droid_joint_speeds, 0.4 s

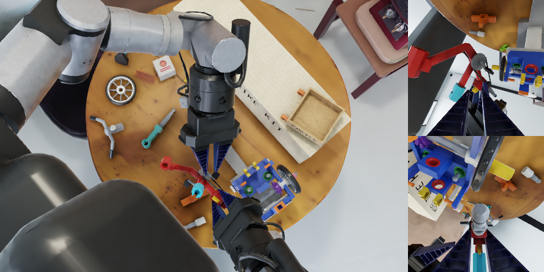R joints -11 -43 50 -106 -56 34 15, 223 -18 185, 19 63 -75, -91 -17 -38, 22. L joints -54 34 -67 -58 114 75 -1, 248 37 220, -51 -51 -69, 85 -41 -33, 22. Camera 166 -33 1312, 11 12 -99, 74 -67 0

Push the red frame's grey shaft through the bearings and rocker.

[0.05, 0.06, -0.11, 0.10, -0.29, 0.09, 0.31, 1.00, 0.00, -0.01, 0.00, 0.01, 0.01, 0.00, -0.01, 0.79]
